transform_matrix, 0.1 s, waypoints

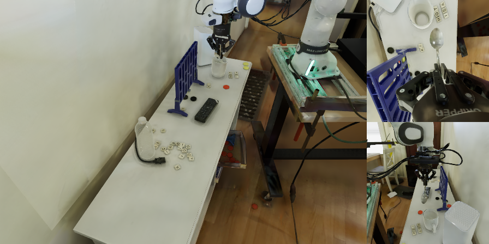R 401 -23 206, -3 -3 -100, -90 44 1, 12. Camera 566 1070 825, 1 -72 -69, -100 0 -1
matrix: -0.435 -0.900 -0.027 0.401 -0.899 0.436 -0.031 -0.023 0.040 0.011 -0.999 0.206; gripper: 0.012

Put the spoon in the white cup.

matrix: -0.544 -0.828 0.135 0.400 -0.806 0.560 0.193 -0.103 -0.236 -0.004 -0.972 0.236; gripper: 0.000
